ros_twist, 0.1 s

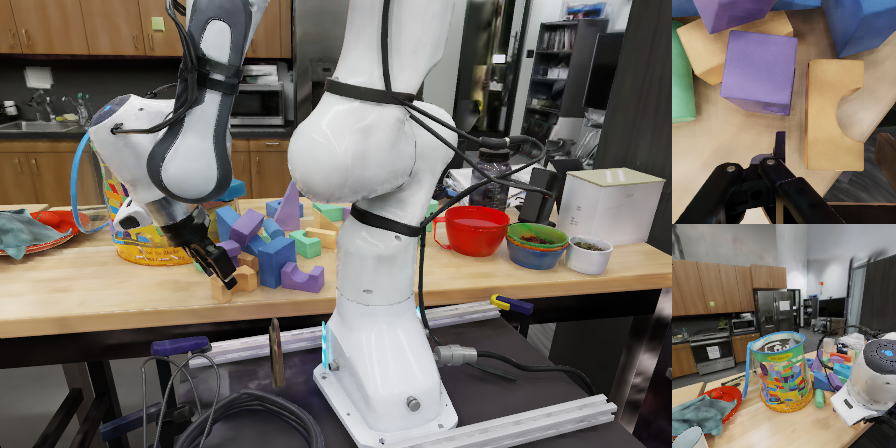R 225 207 41, 22 -35 -91, -88 -48 -2, 63. Camera -494 203 421, 89 -26 -37, -28 -96 0

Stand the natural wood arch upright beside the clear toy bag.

twist: {linear: {x: 0.000, y: 0.001, z: -0.015}, angular: {x: 0.00, y: 0.00, z: 0.00}}
gripper: {position: 0.064}
